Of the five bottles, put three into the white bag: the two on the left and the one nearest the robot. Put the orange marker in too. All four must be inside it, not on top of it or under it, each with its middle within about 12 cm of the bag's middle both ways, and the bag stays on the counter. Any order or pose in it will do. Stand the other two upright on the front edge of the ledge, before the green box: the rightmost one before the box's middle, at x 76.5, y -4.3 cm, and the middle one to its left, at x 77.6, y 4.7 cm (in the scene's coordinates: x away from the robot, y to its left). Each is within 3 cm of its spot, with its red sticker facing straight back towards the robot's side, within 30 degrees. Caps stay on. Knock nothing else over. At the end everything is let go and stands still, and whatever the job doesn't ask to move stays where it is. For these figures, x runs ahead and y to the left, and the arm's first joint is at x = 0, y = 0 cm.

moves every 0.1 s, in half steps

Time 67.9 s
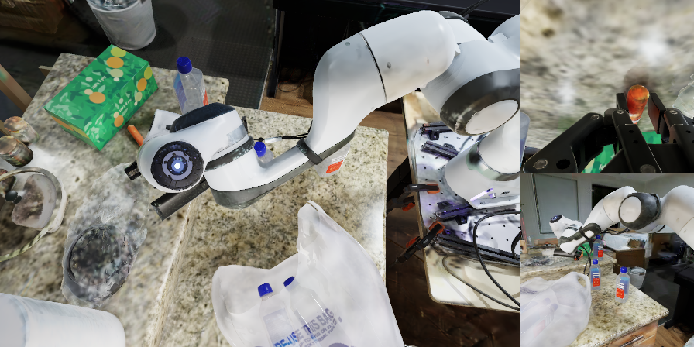C563 R436672346462579549421500439022e575598343

R500500497500500500474
R503500497500500500483
R503500497500500500483
R503500497500500500483
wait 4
R507484496499492498490
R512466493497486497490
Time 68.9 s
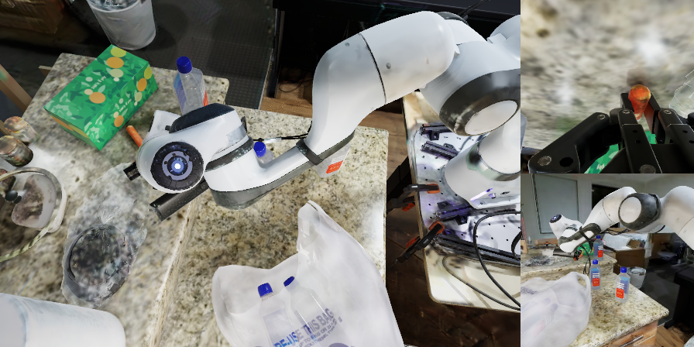C563 R435671345461579548421499438018e576598343

R519460489498476494490
R529456488496468493490
R535462492498468491490
R539472496499470490490
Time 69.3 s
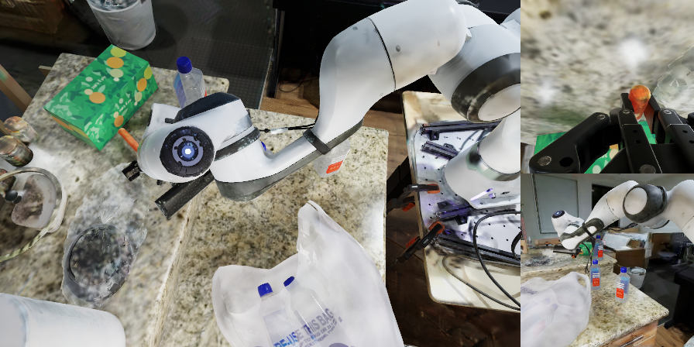C563 R435666343456580542429497430018e578593346

R541480497499470490490
R540486495499472490490
R537488498501476492490
R533490501501482492490
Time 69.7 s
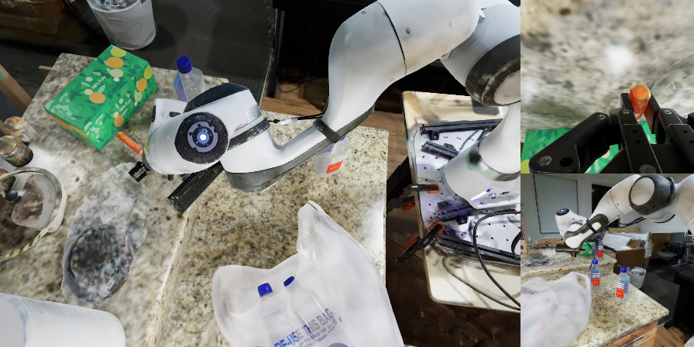C563 R438665341453581536437498422018e581588348

R528490502500488494490
R522492505500492494490
R521492506500494494490
R519492507500494494490
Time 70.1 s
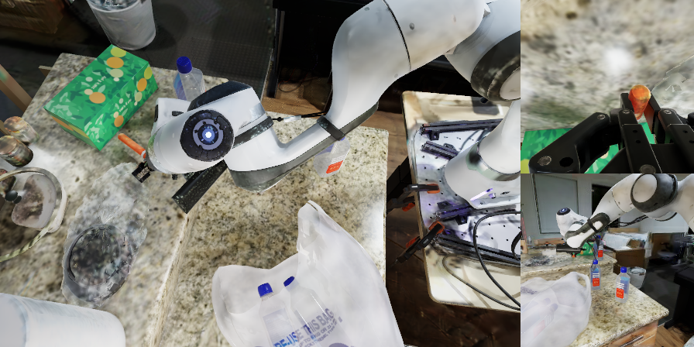C563 R439665341453581535439499421018e582586349

R516492507500496494490
R514492507
R511496504
R508500501
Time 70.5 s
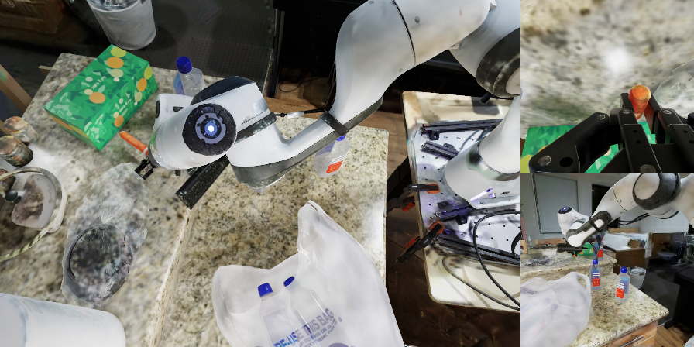C563 R440664342453581535440500420018e583584350

R506502498
R502502496
R499502498
hold
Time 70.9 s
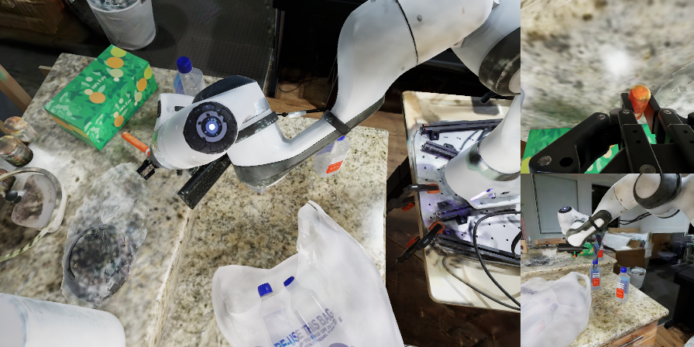C563 R441664342454582534440500420018e583583350

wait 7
R505494491499484498490
R513488481497468497490
R521484475496454495490
R533480475498448494490
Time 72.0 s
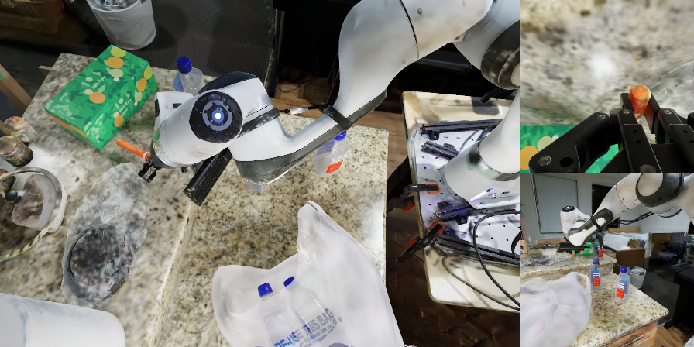C563 R441663339451583526453500412018e584582352

R541478474498446494490
R545478470498444494490
R548480467500444494490
R548482467500444494490
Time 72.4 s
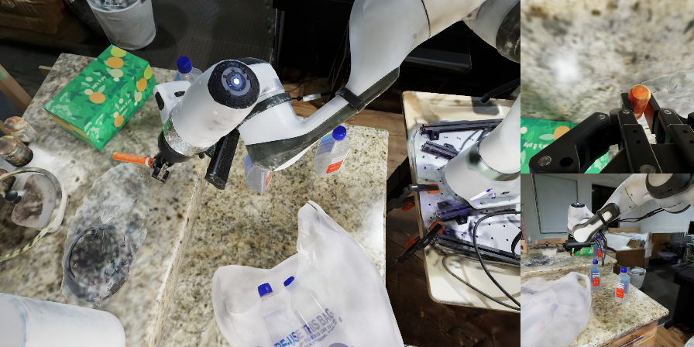C563 R444660335448585511479499402018e588578358

R549484464502444496490
R547486466502444496490
R547490466502444496490
R547492466500444497490
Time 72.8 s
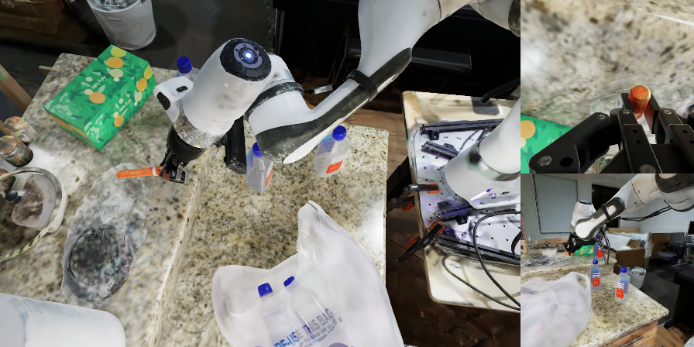C563 R449658329449586496507499400018e591575364

R545492467502444499490
R544494468500444500490
R544496468501444502490
R541500468500444500490
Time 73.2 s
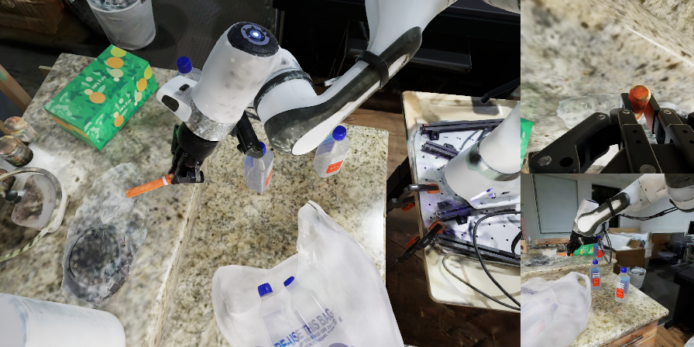C563 R455657325453587484532500405018e594574369

R541504468500444500490
R540506469500444500490
R540506469499444498490
R539506472499444498490
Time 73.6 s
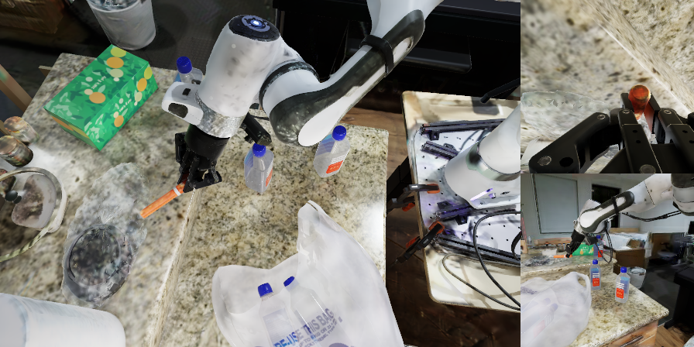C563 R461657320460587470560501420018e595575377

R539506472497444500490
R538508473496444501490
R539510475496444501490
R540510477494444500490
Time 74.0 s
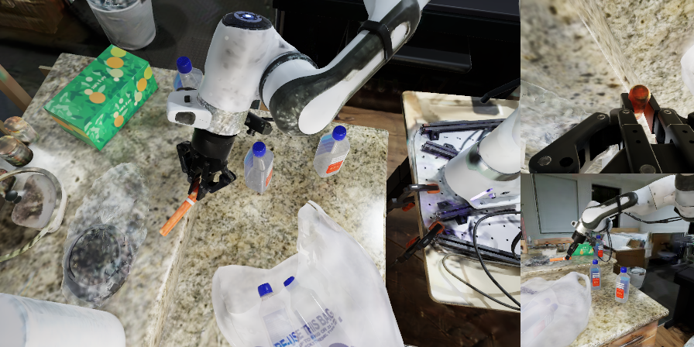C563 R466658316468586461578501438018e595579383

R540510477493444501490
R538508476493444501490
R536508478493444501490
R533508480493446501490
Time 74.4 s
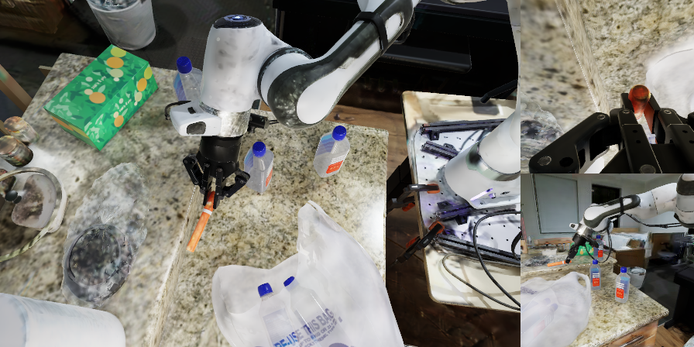C563 R475662312482586452594500466018e594584389

R533508480490446501490
R533510480490446501490
R534512482489446499490
R536514480489446499490
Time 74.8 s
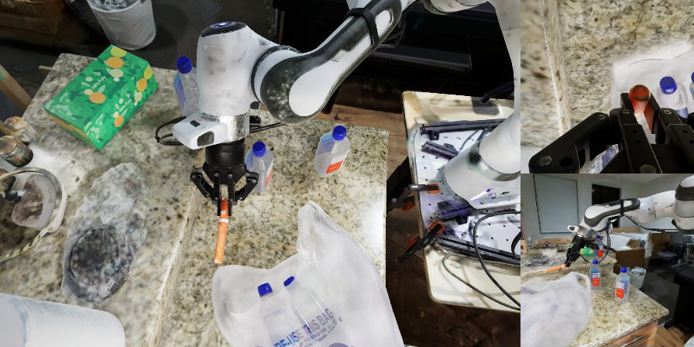C563 R481664309495584447600500490018e592589392

R536516480489446499490
R536520478490446498490
R536522475490446498490
R536522475490446498490
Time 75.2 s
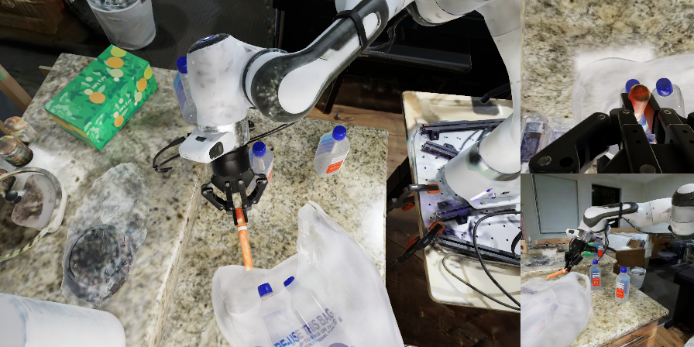C563 R490668305513582444597500522018e588596392

R536522478489448496490
R537524482489448496490
R540526485489448493490
R540528485489448493490
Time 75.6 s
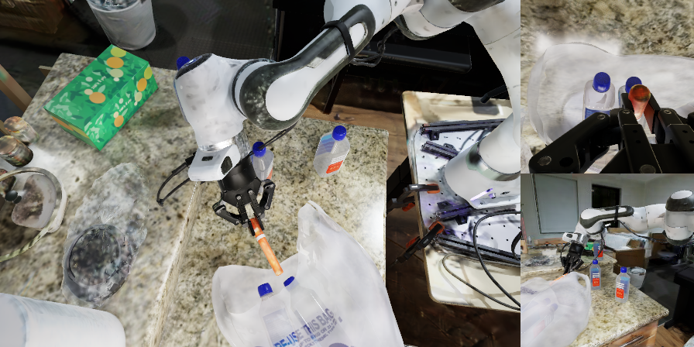C563 R499671301530578446587500549018e584601390

R546536483491448492490
R549542480491448492490
R550556479495458494490
R549566477499466496490
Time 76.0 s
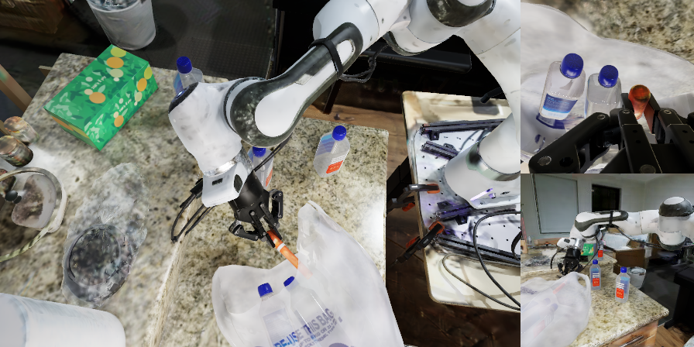C563 R508676295546573450572501569018e580606386

R550574479502472499490
R533560493504482499490
R534564490507492502490
R531566490509500505490
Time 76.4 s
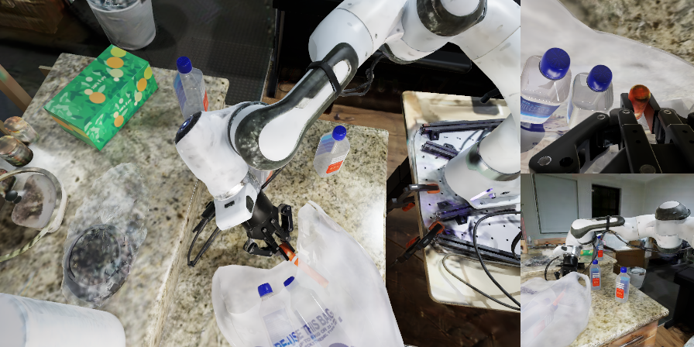C563 R515683290552571453566501575018e578610385

R530572486512504508490
R530570486512508508490
R520552496511508507490
R513546500514512507490
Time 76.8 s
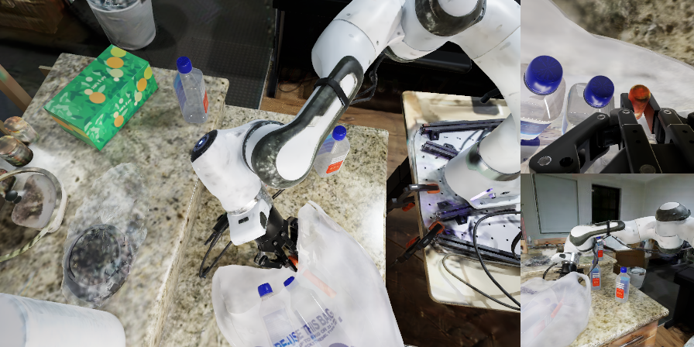C563 R520690286551572454565502576018e579610386

R507540502514516507490
R504540502515518508490
R505538503514516507490
R505534506515514506490
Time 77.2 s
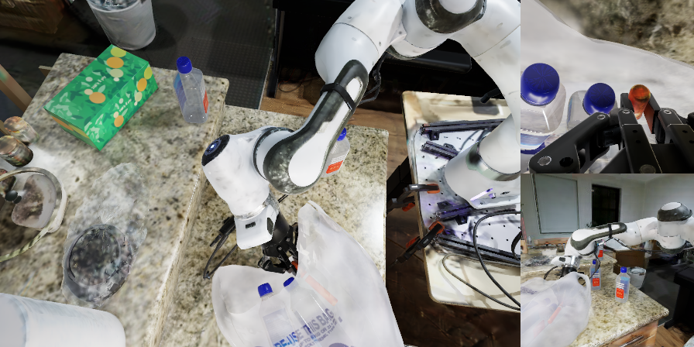C563 R522694284548573452569502572018e580610388

R504532507515514506490
R499528508515512506490
R495528509516512507490
R491530511516512507490
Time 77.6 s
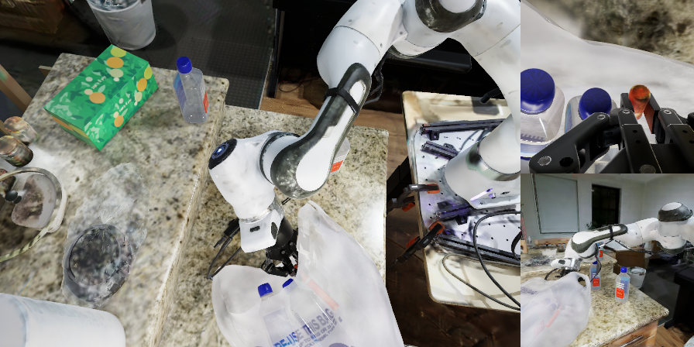C563 R523696282546574451572502570018e580611389

R490526513515512508490
R490522516514510507490
R490518519514508507490
R488516520515506506490
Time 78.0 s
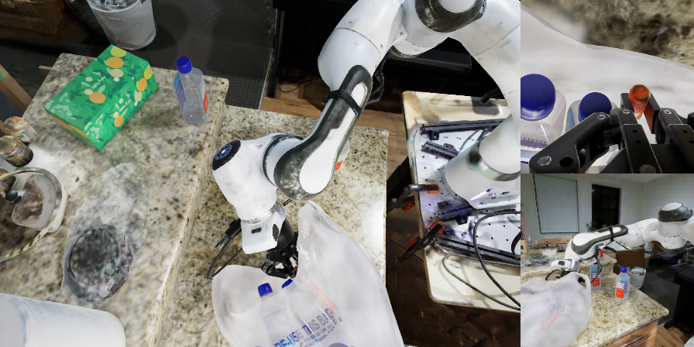C563 R523697281544574450573502568018e580611389

R488514520515506506490
R490514519515506506490
R492512515512504505490
R496508511508502504490
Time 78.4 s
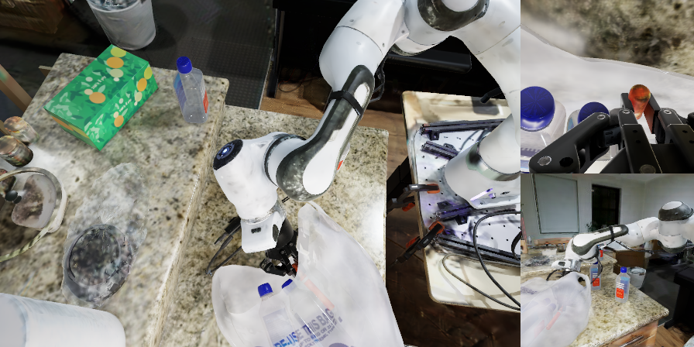C563 R522699283542577453574500567018e580609389

R498504507
hold
hold
R499500496
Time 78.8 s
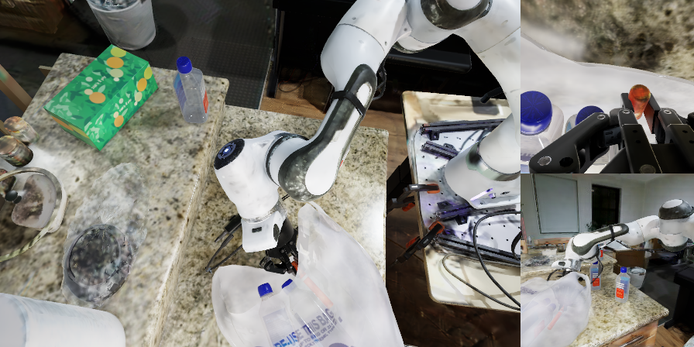C563 R522699285541579454575499566018e581608388

R499500496
R499500496
R499500496
R499500496
R499500496
R499500496
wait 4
R499500498499502498514
R499500498499502498512
R499500498499500498512
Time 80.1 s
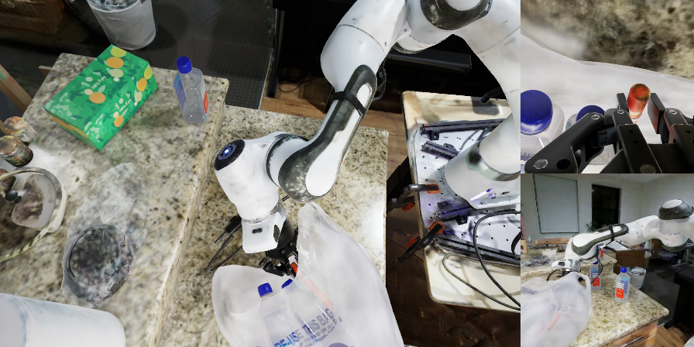C563 R522699284541579454575500567026e581608388

hold
hold
hold
hold
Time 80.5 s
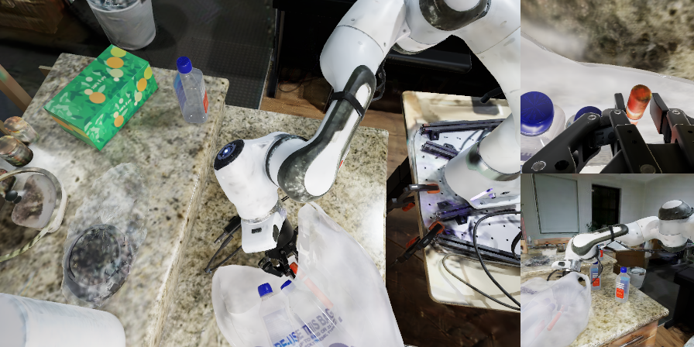C563 R522699284541579454575500566030e580608388

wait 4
R478474511500502500500
R454450523501504502500
R416426531504514502500
R391410532507522505500
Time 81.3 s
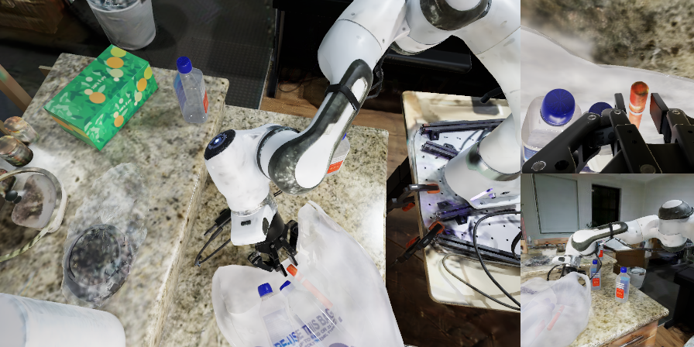C563 R514694286538579452578501563030e580607388

R399400530511534504500
R418396527514544504500
R454398529515550503500
R479402534517554504500
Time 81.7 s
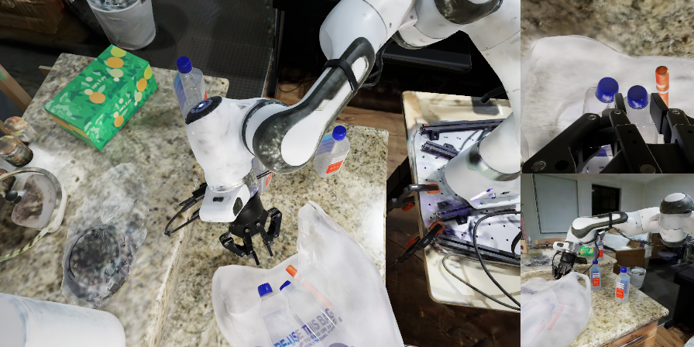C563 R501682289528582449587501549030e581603386

R497416549517556504500
R513428565515558503500
R520444580514558501506
R525454589513560500506
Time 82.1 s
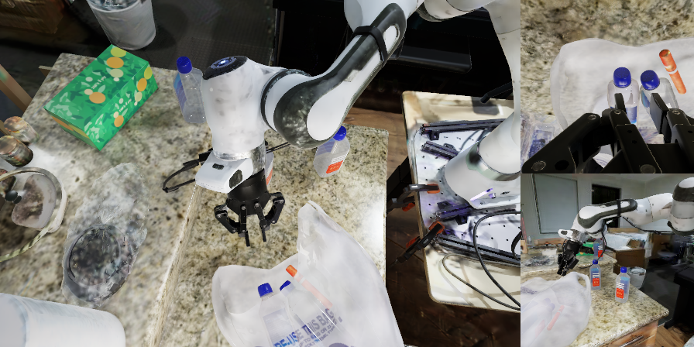C563 R497667296510585448598501520033e591590391

R527462595512560498515
R530464595512560498510
R532466594512560498518
R532468594514560498510
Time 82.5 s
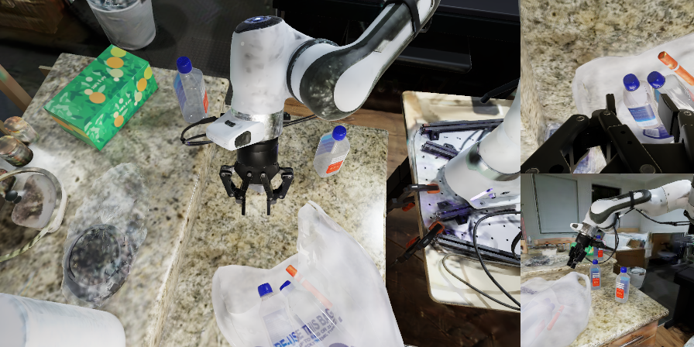C563 R497660307498586448600499495045e602581395

R533470595514562498515
R533472595514562498506
R533476598513562497506
R531482599515562496500
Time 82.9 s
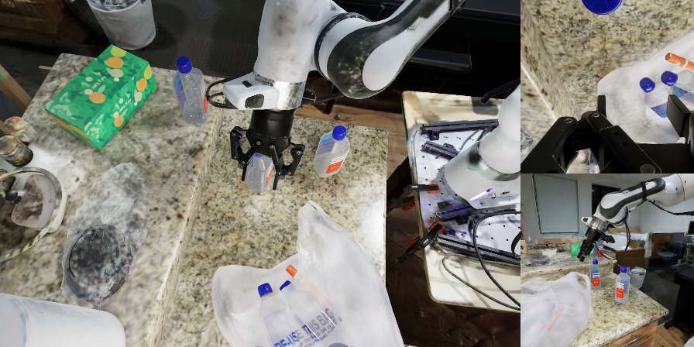C563 R499653320485587453594499467061e616570395

R530488601513562494500
R527492597512562495500
R525500573510548497500
R521506566510542497500
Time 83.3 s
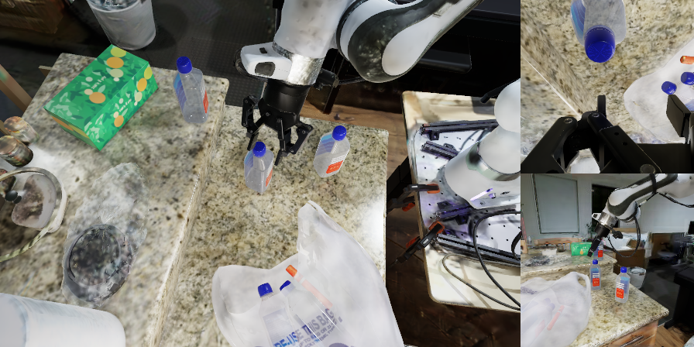C563 R501648334474589462581498441061e628563392

R519508557509538498500
R515508555509538498500
R514508551507532499500
R512510545507528499500
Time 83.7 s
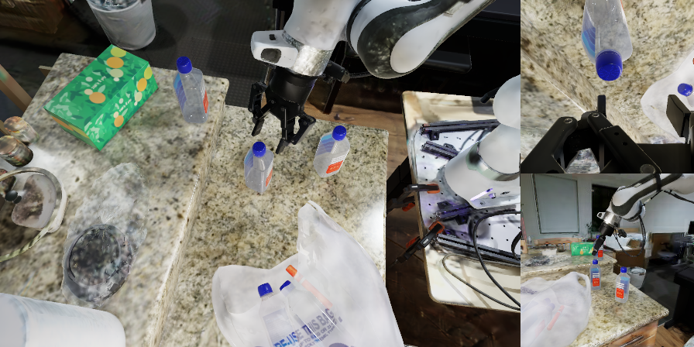C563 R502647340470590467572498430061e633560389

R511510538504524499500
R509510532504522499500
R509508529504520499500
R508508528504520499500
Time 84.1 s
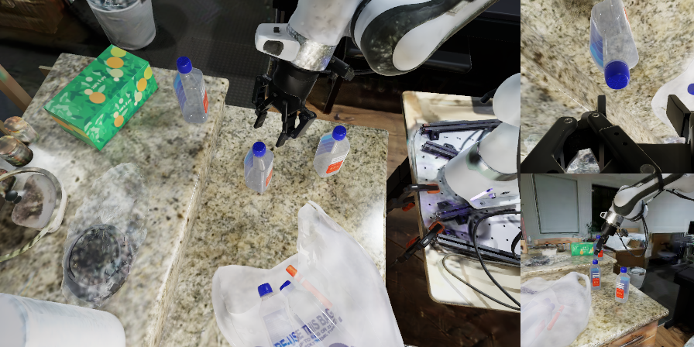C563 R503647344469590470566498425061e635558387

R508508528506520500500
R508510525506518500500
R505510519504514502500
R504512515504510502500
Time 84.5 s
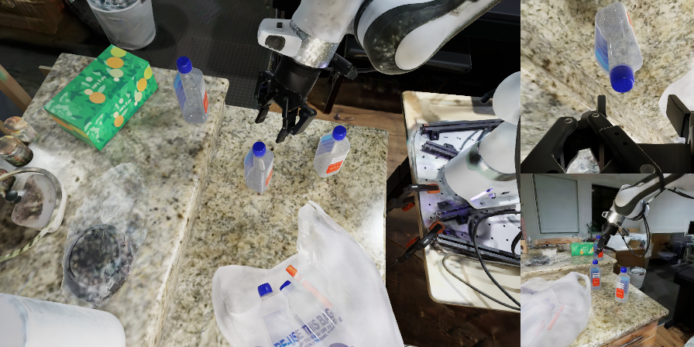C563 R504646346468591473562498421061e637557386

R505512512504508502500
R505512509503506500500
R505512509503506500500
R504510507
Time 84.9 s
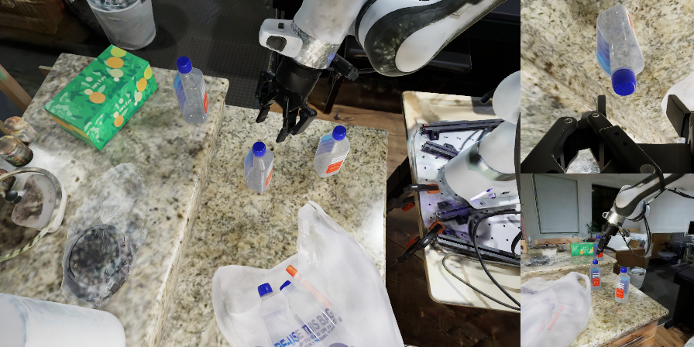C563 R504647347467591474561499420061e637557385

R502506506
hold
hold
hold
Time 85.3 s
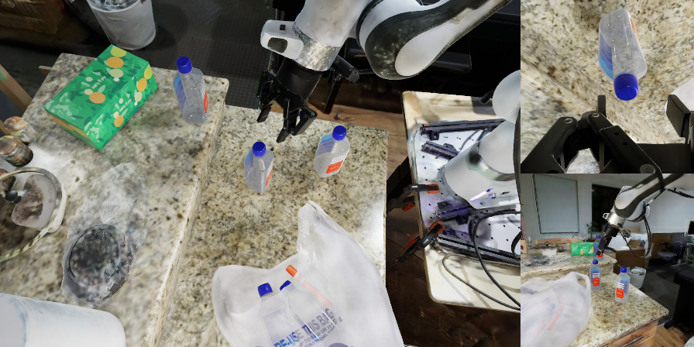C563 R504648348467591475559500419061e637556384

hold
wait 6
R488524492
R477552485
R476558484
